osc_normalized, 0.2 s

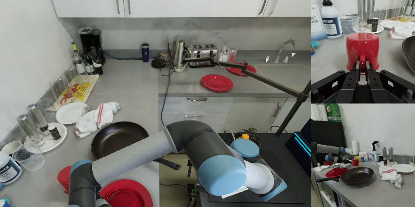R 727 188 93, 71 -60 -36, -64 -77 0, 9. Camera 408 510 801, 2 -78 -62, -100 -2 0

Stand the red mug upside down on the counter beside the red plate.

[0.000, 0.000, -0.071, 0.000, 0.000, 0.000, 1.00]
